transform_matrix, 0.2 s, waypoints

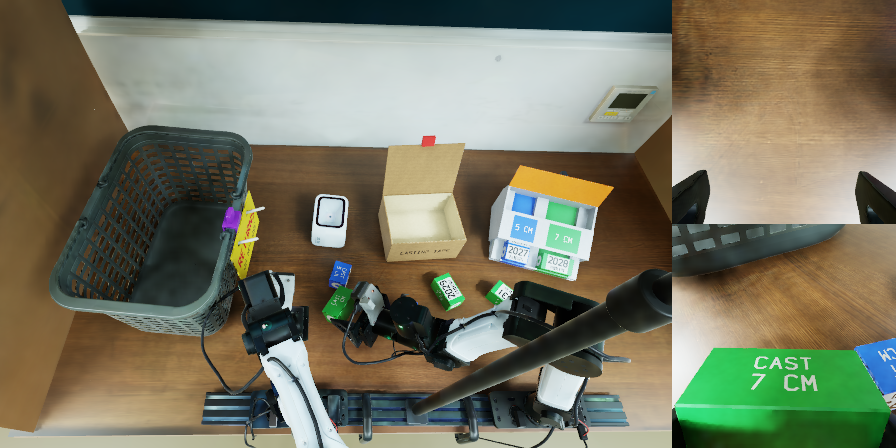R 203 155 79, 46 80 -40, 86 -51 -3, 78. L 166 295 104, 42 1 -91, 2 -100 0, 75. Camera -119 211 940, 54 -3 -84, 0 -100 4
right matrix: 0.228 0.861 0.456 0.203 0.328 -0.508 0.796 0.155 0.917 -0.032 -0.398 0.079; gripper: 0.078
left matrix: 0.907 0.024 0.420 0.166 0.020 -1.000 0.013 0.295 0.420 -0.004 -0.907 0.104; gripper: 0.075

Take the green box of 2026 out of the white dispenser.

right matrix: 0.200 0.878 0.435 0.195 0.375 -0.478 0.794 0.160 0.905 0.004 -0.425 0.046; gripper: 0.072
left matrix: 0.907 0.022 0.422 0.166 0.019 -1.000 0.012 0.294 0.422 -0.003 -0.907 0.104; gripper: 0.076
